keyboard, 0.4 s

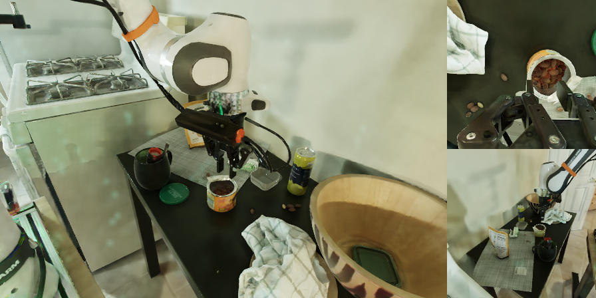R 22 370 488, 3 100 -1, -79 3 61, 36. Camera 505, 2 53 85, 100 -4 0

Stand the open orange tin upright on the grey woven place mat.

> d8 f13 w1 j1 x1
